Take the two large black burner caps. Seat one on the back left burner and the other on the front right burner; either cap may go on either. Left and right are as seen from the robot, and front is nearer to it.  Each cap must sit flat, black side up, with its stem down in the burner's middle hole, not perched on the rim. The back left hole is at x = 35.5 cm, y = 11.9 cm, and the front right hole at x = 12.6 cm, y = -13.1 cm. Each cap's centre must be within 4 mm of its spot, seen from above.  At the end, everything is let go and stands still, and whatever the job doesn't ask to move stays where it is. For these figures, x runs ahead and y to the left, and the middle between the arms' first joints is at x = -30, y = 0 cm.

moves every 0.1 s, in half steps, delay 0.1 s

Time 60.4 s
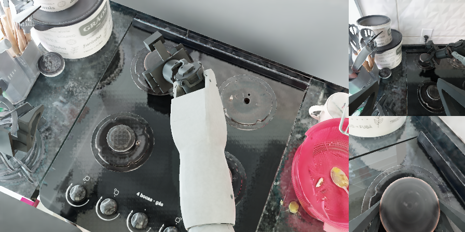C568 R485746387460570559578492562079e510707246 L424679331538537585591500459089e365695190

R499500504492498509490
hold
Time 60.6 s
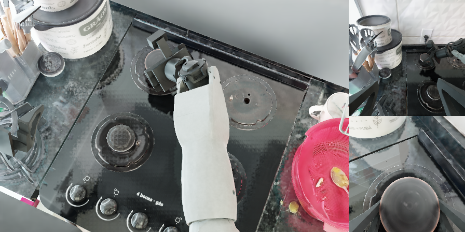C568 R485747387457571556578498563079e510706248 L424679331538537585591500459089e365695190

hold
hold
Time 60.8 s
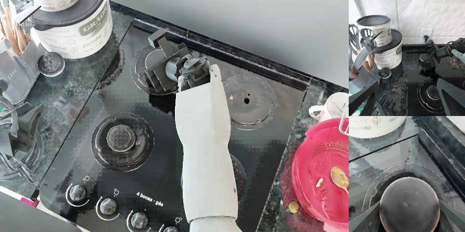C568 R485747388456571555578499563079e510705249 L424679331538537585591500459089e365695190

R498498500500500502514
R498498500500500502511
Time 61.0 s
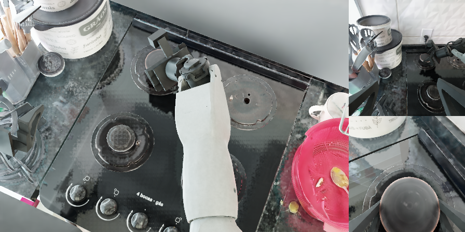C568 R485747388456571555578499563080e510705249 L424679331538537585591500459089e365695190

R498498500500500500510
R500498502
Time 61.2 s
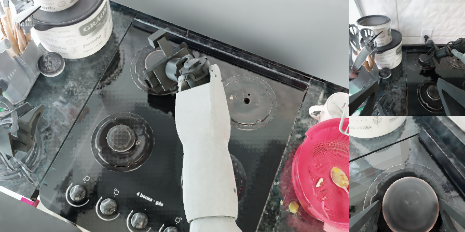C568 R485747387456571555578500563088e510705249 L424679331538537585591500459089e365695190

hold
hold
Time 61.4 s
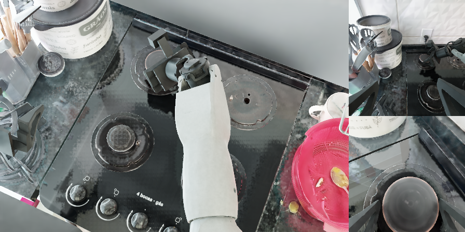C568 R485747387456571555578500563089e510705249 L424679331538537585591500459089e365695190

hold
R508476490503500503500
R517452479505500503500
R519416479516500512500
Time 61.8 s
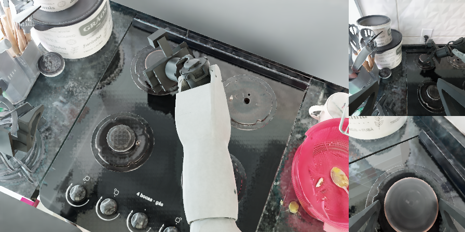C568 R485744386455570555578500563089e511706248 L424679331538537585591500459089e365695190

R519394486523502519500
R509406488523500519500
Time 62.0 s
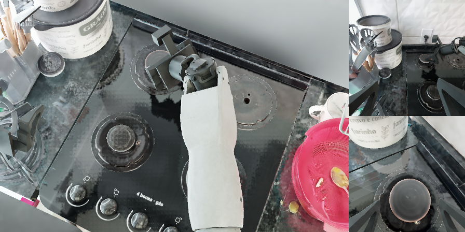C568 R487735385452565560578500562089e513707244 L424679331538537585591500459089e365695190

R500430490517498514500
R499468494509500506500
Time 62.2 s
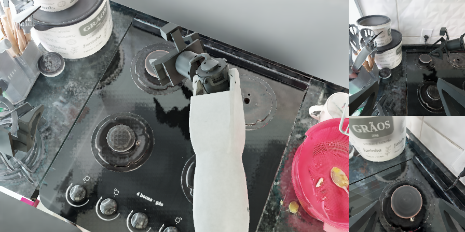C568 R489725384449556565579500562089e513708241 L424679331538537585591500459089e365695190

R495492495
R497502497
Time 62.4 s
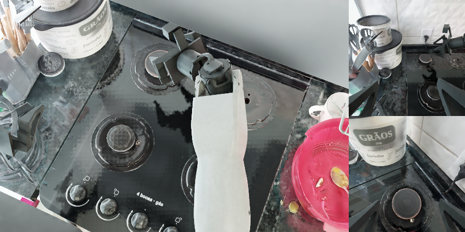C568 R489722384448554566578499562089e513709240 L424679331538537585591500459089e365695190

hold
hold
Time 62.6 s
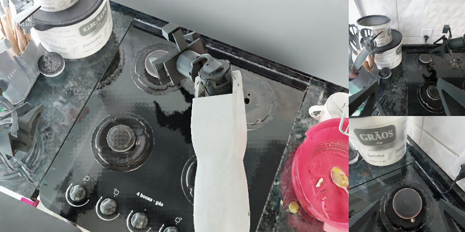C568 R489722383448554566578500562089e513709240 L424679331538537585591500459089e365695190

hold
hold
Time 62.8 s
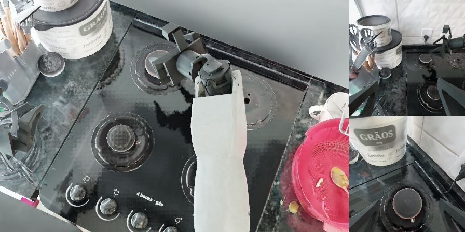C568 R489722383448554566578500562089e513709240 L424679331538537585591500459089e365695190

hold
hold
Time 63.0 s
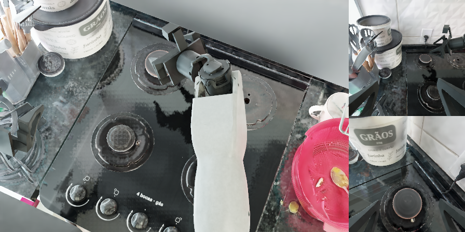C568 R489722383448554566578500562089e513709240 L424679331538537585591500459089e365695190

hold
hold
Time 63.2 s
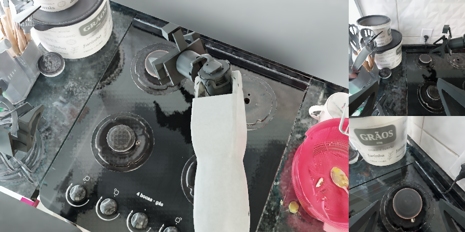C568 R489722383448554566578500562089e513709240 L424679331538537585591500459089e365695190

hold
hold
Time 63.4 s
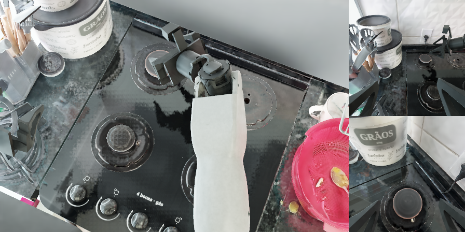C568 R489722383448554566578500562089e513709240 L424679331538537585591500459089e365695190

hold
hold
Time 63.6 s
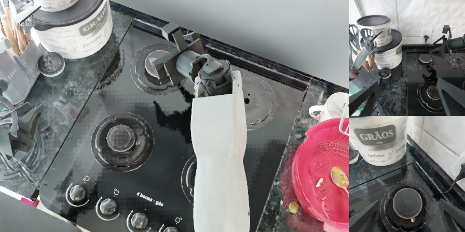C568 R489722383448554566578500562089e513709240 L424679331538537585591500459089e365695190

done
